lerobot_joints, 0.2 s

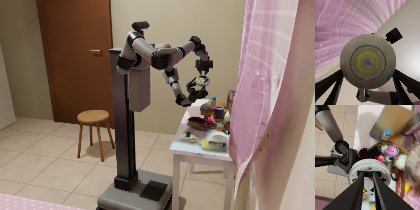R joints -66 27 -52 -119 22 60 -65, 416 108 349, -13 48 -87, 97 23 -2, 17. L joints -4 51 -56 -113 122 -14 -94, 403 87 298, 38 -16 91, -72 56 40, 87. Torso joints 627. Base. Camera 732 -1479 728, -34 87 -34, 93 36 0
{"right_j1.pos": -66.2, "right_j2.pos": 27.4, "right_j3.pos": -51.7, "right_j4.pos": -118.6, "right_j5.pos": 22.2, "right_j6.pos": 59.8, "right_j7.pos": -64.5, "right_grip.pos": 19, "left_j1.pos": -3.7, "left_j2.pos": 51.5, "left_j3.pos": -55.6, "left_j4.pos": -113.2, "left_j5.pos": 122.2, "left_j6.pos": -14.1, "left_j7.pos": -93.6, "left_grip.pos": 97, "t1.pos": 627.2, "forward.pos": 0.0, "left.pos": 0.0, "turn_left.pos": 0.0}

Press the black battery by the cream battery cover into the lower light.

{"right_j1.pos": -65.8, "right_j2.pos": 26.9, "right_j3.pos": -52.2, "right_j4.pos": -118.5, "right_j5.pos": 21.8, "right_j6.pos": 60.1, "right_j7.pos": -63.7, "right_grip.pos": 20, "left_j1.pos": -3.6, "left_j2.pos": 52.3, "left_j3.pos": -55.7, "left_j4.pos": -114.0, "left_j5.pos": 122.4, "left_j6.pos": -14.5, "left_j7.pos": -93.1, "left_grip.pos": 78, "t1.pos": 627.2, "forward.pos": 0.0, "left.pos": 0.0, "turn_left.pos": 0.0}
